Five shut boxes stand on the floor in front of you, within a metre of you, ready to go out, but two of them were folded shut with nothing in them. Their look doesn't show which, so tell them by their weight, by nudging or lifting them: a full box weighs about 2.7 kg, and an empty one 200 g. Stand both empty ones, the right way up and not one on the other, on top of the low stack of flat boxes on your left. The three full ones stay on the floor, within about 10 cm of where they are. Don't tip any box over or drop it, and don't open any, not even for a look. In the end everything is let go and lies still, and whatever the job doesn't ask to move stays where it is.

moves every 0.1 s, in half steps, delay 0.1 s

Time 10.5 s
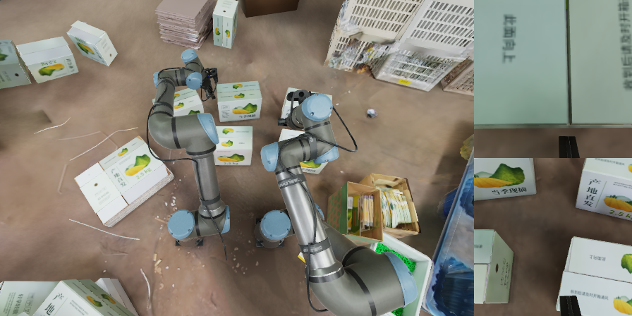C562 R554688386499588547600500501000 L464751483530595503511500401000

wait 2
L504498499
L508496500
L510496500
L509494502
L506496501
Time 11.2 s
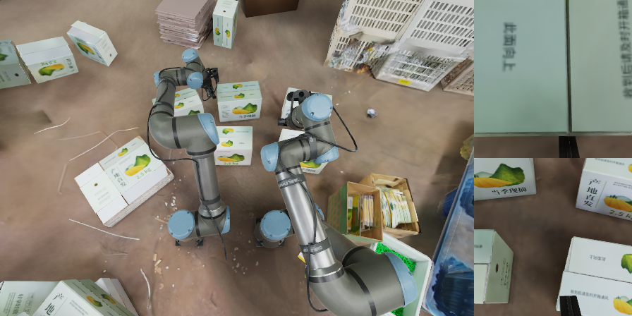C562 R554688386499588547600500501000 L466751483530595503511500401000

L506496501
L506498501
L506496501
L506496501
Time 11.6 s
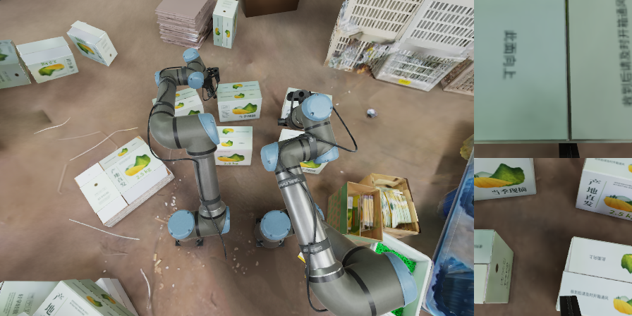C562 R554688386499588547600500501000 L467751484530595503511500401000

L508496500
L511496502
L500500500
hold
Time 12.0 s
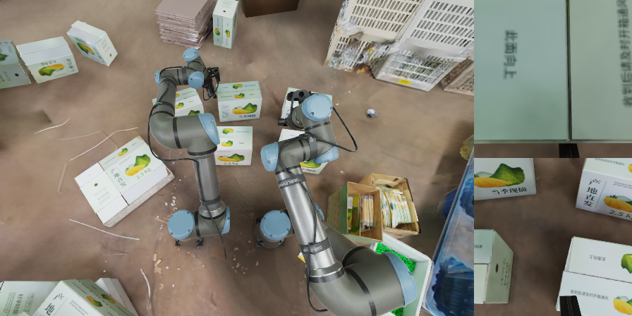C562 R554688386499588547600500501000 L467750484530595503511500401000

hold
hold
hold
L487486498
L473476497
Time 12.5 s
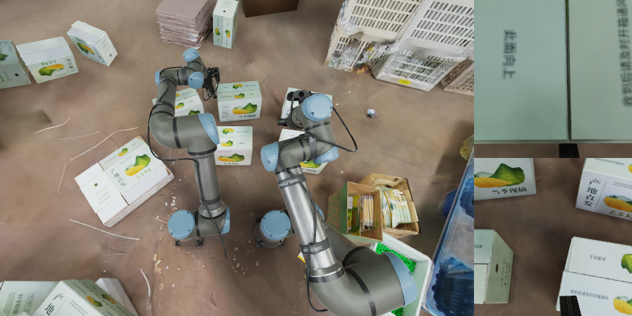C562 R554688386499588547600500501000 L467751483531595503511500401000

L473450497
L485432499
L496418501
L496420501
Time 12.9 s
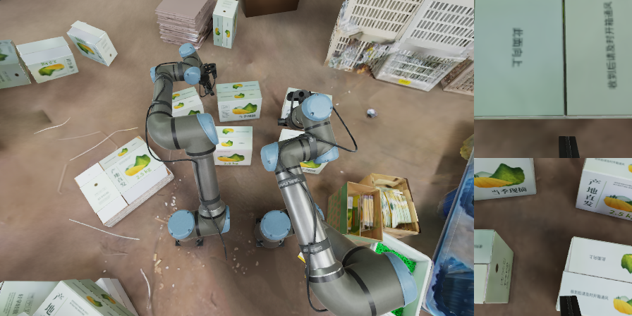C562 R554688386499588547600500501000 L464741483531595503511499401000

L496448501
L496476501
L498496500
L498496500
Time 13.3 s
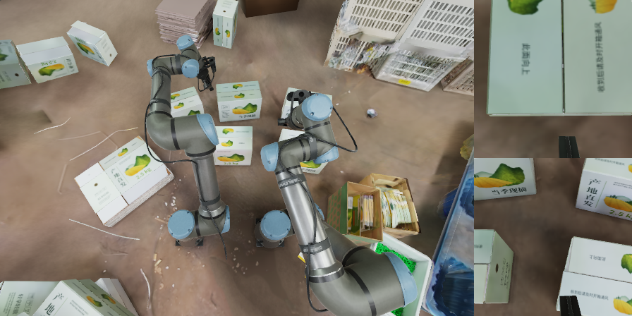C562 R554688386499588547600500501000 L463734483530595503511500401000

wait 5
L473500497500496500500
L400498490500490500500
L304496474500482500500
L226494450500476500500
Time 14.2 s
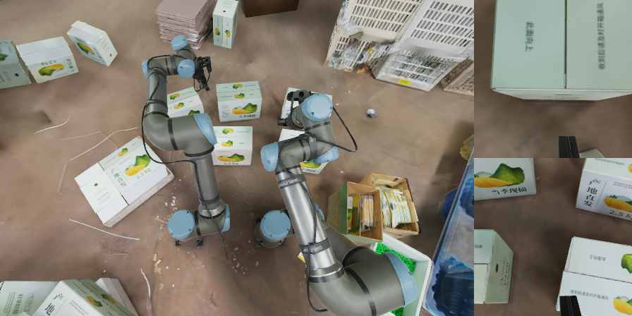C562 R554688386499588547600500501000 L447733482530595505516500401000

L189494417500472500500
L297498437500482500500
L306498421500482498500
L313500407500480498500
